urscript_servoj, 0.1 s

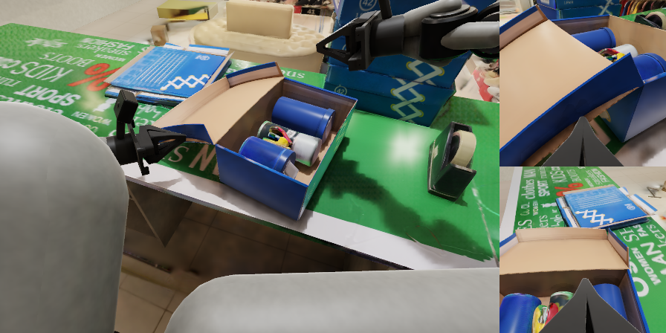R joints -21 51 5 -137 63 53 -22, 539 -87 254, 54 76 -35, 81 -58 -1, 0. L joints -36 89 -62 -112 63 -32 -40, 455 197 106, 46 -87 -18, -88 -47 1, 0. Torso joints 709. Base. Camera 63 63 446, 67 -2 -74, -3 -100 0
servoj([-0.3587, 0.8870, 0.0848, -2.3856, 1.0930, 0.9253, -0.3908]) # right
rq_move(255) # right
servoj([-0.6262, 1.5543, -1.0813, -1.9608, 1.1004, -0.5592, -0.7042]) # left
rq_move(255) # left
set_torso([0.709])
set_base([0.000, 0.000, 0.0000])

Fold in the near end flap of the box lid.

servoj([-0.3539, 0.9155, 0.0821, -2.3870, 1.1114, 0.8951, -0.3929]) # right
servoj([-0.6263, 1.5523, -1.0799, -1.9596, 1.1010, -0.5650, -0.7070]) # left
set_base([0.000, 0.000, -0.0001])
